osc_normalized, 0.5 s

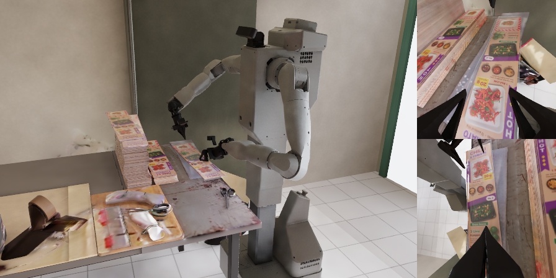R 368 -365 127, -19 53 -82, 97 -2 -23, 0. L 310 -137 73, 37 -72 -58, -93 -34 -17, 80. Camera 981 1690 899, -33 -88 -34, -94 35 0

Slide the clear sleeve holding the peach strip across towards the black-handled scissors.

[-0.059, -0.194, 0.119, -0.008, -0.005, -0.001, 1.00, 0.047, 0.196, -0.007, 0.012, 0.077, 0.091, -0.77]
